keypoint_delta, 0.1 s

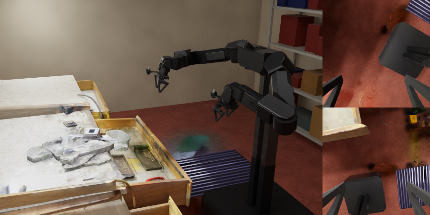R -15 640 2095, -27 96 -5, -18 0 98, 99. L 320 694 1761, -20 96 19, 68 0 74, 99. Base. Camera 739, 0 34 94, 100 0 0

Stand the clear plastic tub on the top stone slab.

R500500500 L500500500500500500500501500 B510501500
